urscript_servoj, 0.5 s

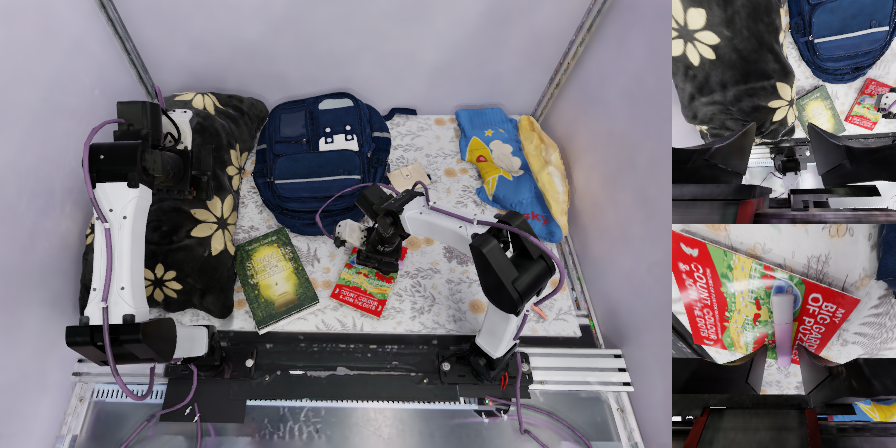R joints 40 102 67 -47 -10 -43, 240 -93 36, 0 22 -97, 99 -11 -2, 50. L joints 4 76 97 -77 5 6, 272 314 297, 57 -3 -82, -7 -100 -1, 82. Camera -186 4 946, 51 2 -86, 2 -100 -2
servoj([0.7051, 1.7804, 1.1747, -0.8251, -0.1728, -0.7427]) # right
rq_move(108) # right
servoj([0.0659, 1.3333, 1.6987, -1.3406, 0.0935, 0.1076]) # left
rq_move(13) # left

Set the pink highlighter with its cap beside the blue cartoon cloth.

servoj([0.7076, 1.7869, 1.1596, -0.7744, -0.1737, -0.7477]) # right
rq_move(231) # right
rq_move(14) # left
